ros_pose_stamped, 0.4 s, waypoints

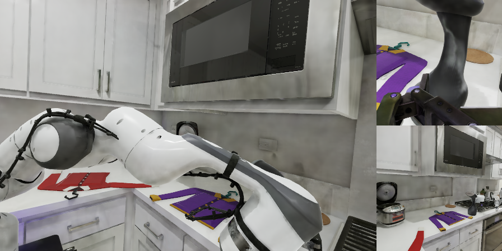R 601 -543 154, 92 39 -11, 40 -91 10, 87. Camera 29 -705 440, 70 71 -4, 71 -70 7
pose: {position: {x: 0.6005, y: -0.5427, z: 0.1537}, orientation: {x: -0.721, y: -0.185, z: -0.661, w: 0.099}}
gripper: {position: 0.0869}

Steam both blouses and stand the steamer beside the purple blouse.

pose: {position: {x: 0.5748, y: -0.5406, z: 0.1649}, orientation: {x: -0.716, y: -0.182, z: -0.665, w: 0.107}}
gripper: {position: 0.0868}
